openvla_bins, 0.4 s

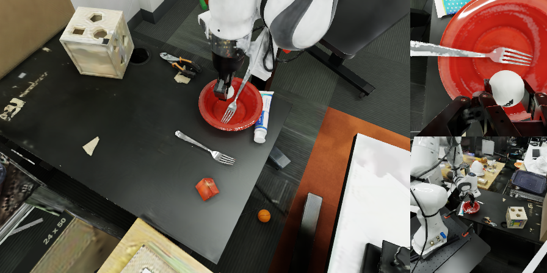R 54 -121 706, 2 45 89, -31 85 -43, 37. Camera 653, 0 -46 -89

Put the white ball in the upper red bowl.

128 136 144 128 128 128 105
